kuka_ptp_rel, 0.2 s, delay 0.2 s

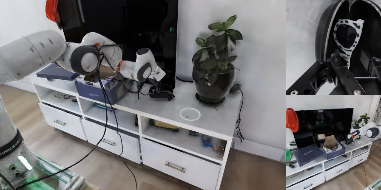R joints -11 80 -3 -52 -1 157 59, 834 -178 54, 40 -10 -91, 86 39 33, 40. Camera -140 -647 722, 71 45 -54, 49 -87 -7

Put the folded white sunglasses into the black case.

PTP_REL {A1 0.32, A2 -8.93, A3 -0.13, A4 -11.32, A5 -0.12, A6 2.48, A7 0.06}
GRIP(40.6)
